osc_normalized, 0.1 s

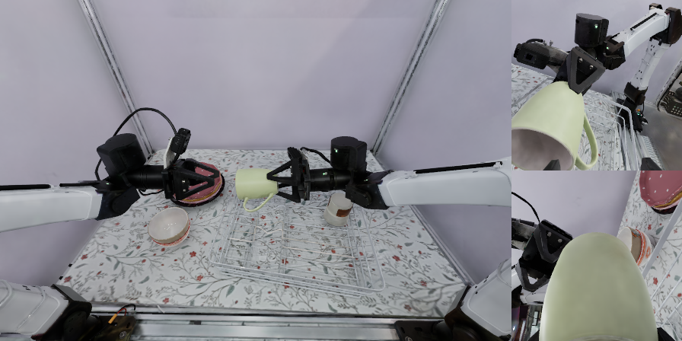R 278 -28 223, 6 98 -16, 26 -17 -95, 69. L 242 121 275, 0 -100 -2, -93 0 36, 52. Camera -93 8 579, 77 2 -64, 2 -100 -1

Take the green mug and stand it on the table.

[0.000, 0.000, 0.000, 0.002, 0.001, -0.003, 0.41, 0.000, 0.000, 0.000, 0.000, 0.000, 0.000, -0.11]
